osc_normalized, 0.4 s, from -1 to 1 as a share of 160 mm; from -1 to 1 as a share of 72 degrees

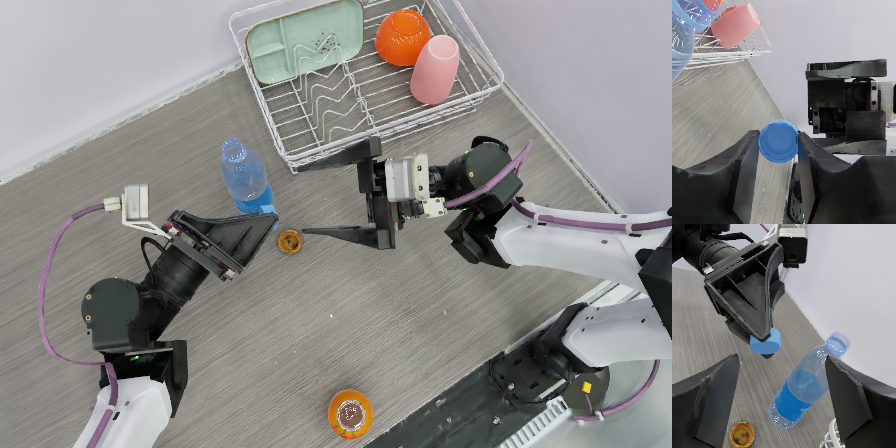R 340 -80 238, 36 91 18, 83 -41 38, 71. L 364 -18 213, 38 -92 7, -49 -14 86, 31. Camera 142 8 758, 28 -18 -94, -53 -85 0

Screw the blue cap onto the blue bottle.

[-0.001, 0.002, 0.001, -0.003, -0.004, 0.002, -0.61, 0.006, -0.006, 0.014, -0.004, 0.002, 0.003, 1.00]
